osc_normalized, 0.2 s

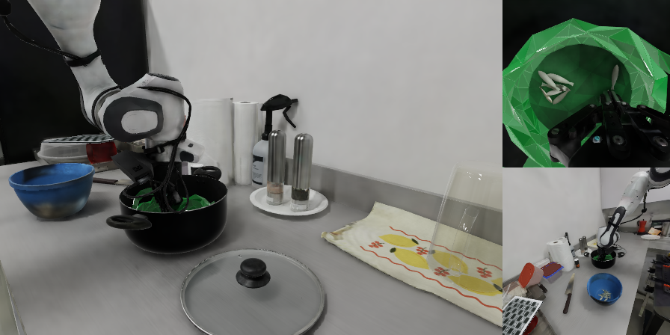R 588 47 22, 1 11 -99, 7 99 11, 5. Camera 239 -596 368, 68 68 -29, 71 -70 2

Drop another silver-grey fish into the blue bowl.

[0.037, 0.007, 0.204, -0.044, 0.005, -0.007, 1.00]
